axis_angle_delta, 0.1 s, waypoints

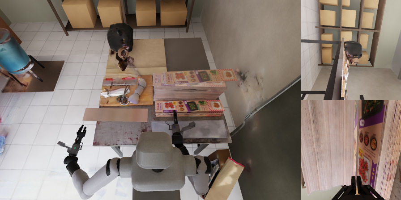R 441 -161 98, 97 -3 -26, -26 -1 -97, 3. L 356 581 24, 98 -20 5, -4 9 100, 33. Camera -122 25 1222, 52 0 -86, -2 -100 -2

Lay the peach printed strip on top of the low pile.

right position: 1.1 0.0 -1.1; rotation: 0.67 0.73 0.08 0.7; gripper: 0.0
left position: 1.7 -0.1 -2.5; rotation: -0.62 0.56 -0.54 0.7; gripper: 3.4
